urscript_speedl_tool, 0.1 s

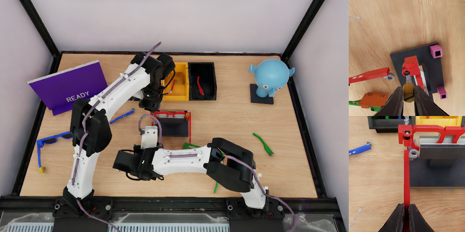R -75 866 391, 3 57 82, 100 -3 -2, 6. L -71 814 499, -1 100 0, 27 0 96, 11. Camera 964, 1 87 50, 100 -1 0

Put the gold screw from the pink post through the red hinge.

speedl(in_tool([-0.002, 0.006, 0.002, 0.00, -0.04, -0.03]), a=5) # right
rq_move(255) # right
speedl(in_tool([0.002, 0.003, -0.003, 0.00, 0.00, 0.00]), a=5) # left
rq_move(255) # left
